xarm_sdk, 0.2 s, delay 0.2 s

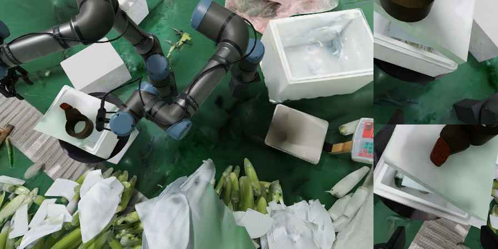R 61 -848 535, 35 22 -91, 92 -24 30, 87. L 275 -433 529, -39 -24 -89, -90 32 31, 87. Camera 620 -190 1453, -28 3 -96, 18 98 -2
right.set_servo_cartesian([60.8, -848.4, 535.2, 161.8, -16.7, 80.9])
right.set_gripper_position(841)
left.set_servo_cartesian([275.0, -433.4, 528.8, 160.7, -19.8, -102.6])
left.set_gripper_position(849)

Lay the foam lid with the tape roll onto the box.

right.set_servo_cartesian([58.7, -851.2, 538.2, 161.8, -16.6, 80.8])
right.set_gripper_position(847)
left.set_servo_cartesian([277.3, -424.6, 530.9, 160.6, -19.6, -102.5])
left.set_gripper_position(847)
